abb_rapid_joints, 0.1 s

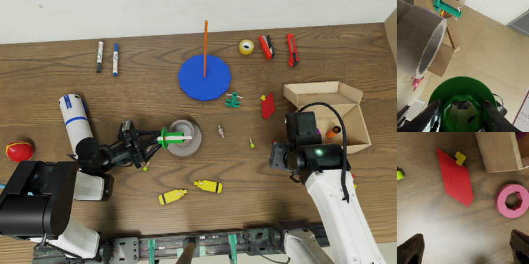R joints 0 63 47 -60 10 15, 210 -285 134, 23 -18 -96, -31 -94 10, 68. L joints -6 104 18 78 62 -107, 296 76 133, 39 -92 -8, 41 9 91, 30. Camera 54 -25 835, 34 -2 -94, -7 -100 0
T_ROB_R: MoveAbsJ [0.1,62.6,46.9,-59.9,10.2,15.4], vmax, fine, tool0;
T_ROB_R: g_MoveTo 68.1;
T_ROB_L: MoveAbsJ [-5.6,104.1,17.6,78.5,62.1,-107.0], vmax, fine, tool0;
T_ROB_L: g_MoveTo 29.8;

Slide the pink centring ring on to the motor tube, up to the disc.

T_ROB_R: MoveAbsJ [-6.2,64.8,43.5,-57.9,10.5,23.9], vmax, fine, tool0;
T_ROB_L: g_MoveTo 0.0;
